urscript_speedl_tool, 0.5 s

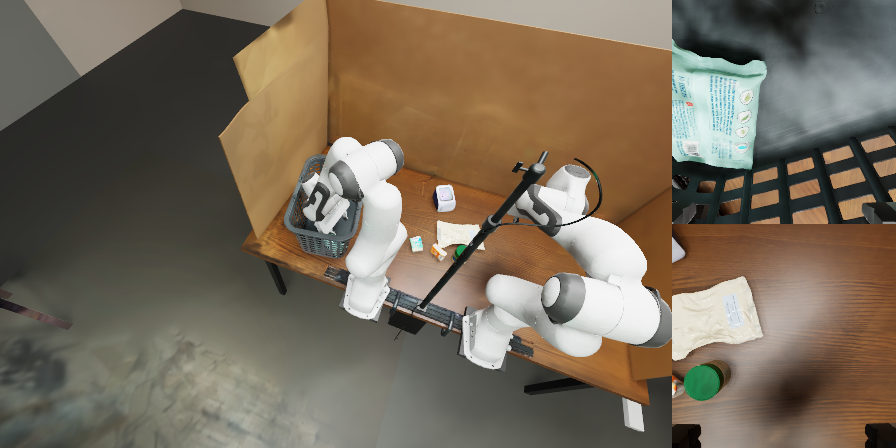R 726 957 620, 2 100 -1, 94 -3 -35, 78. L 14 1169 749, 46 85 -27, 55 -4 83, 78. Camera 1300, 0 84 54, 100 0 0

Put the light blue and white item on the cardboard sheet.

speedl(in_tool([0.000, 0.000, 0.000, 0.00, 0.00, 0.00]), a=5) # right
rq_move(1) # right
speedl(in_tool([0.011, 0.000, 0.023, 0.00, -0.02, -0.01]), a=5) # left
rq_move(1) # left
